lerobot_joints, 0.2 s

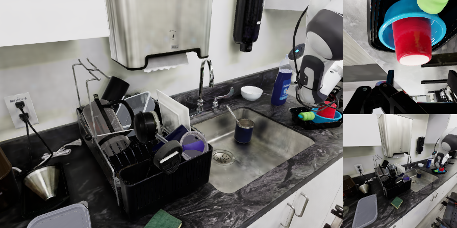R joints 2 53 -56 -109 -19 161 92, 413 -595 276, -23 -72 -66, 95 -32 2, 77. Camera 184 516 690, 66 -58 -48, -67 -75 -1
{"j1.pos": 2.5, "j2.pos": 53.0, "j3.pos": -56.0, "j4.pos": -109.0, "j5.pos": -19.0, "j6.pos": 161.3, "j7.pos": 92.5, "grip.pos": 88}

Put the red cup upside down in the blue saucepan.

{"j1.pos": 6.0, "j2.pos": 49.4, "j3.pos": -58.4, "j4.pos": -111.7, "j5.pos": -19.6, "j6.pos": 159.4, "j7.pos": 91.4, "grip.pos": 88}
